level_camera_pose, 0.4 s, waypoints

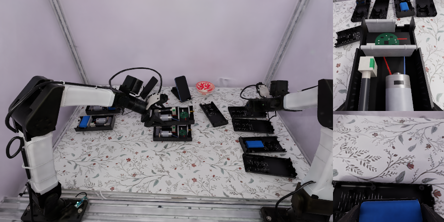R 453 579 680, -4 66 75, 100 0 5, 73. L -22 514 537, 84 54 4, -2 12 -99, 84. Camera 643, -1 67 74, 100 1 0
R613645420496566575600500505073 L495628384584554504498512401084

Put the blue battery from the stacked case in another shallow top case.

R616643423501562578600499499057 L495629384584554504497512401071
